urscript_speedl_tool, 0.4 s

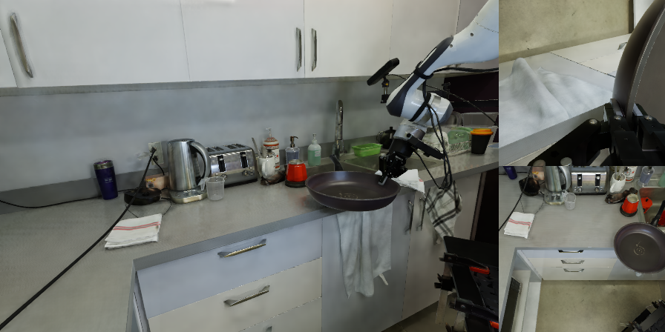R 482 314 856, -48 87 -11, -85 -49 -21, 10. Camera 573, -2 25 97, 100 7 0

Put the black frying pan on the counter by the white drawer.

speedl(in_tool([0.001, -0.001, 0.003, 0.00, 0.01, 0.00]), a=5)
rq_move(255)
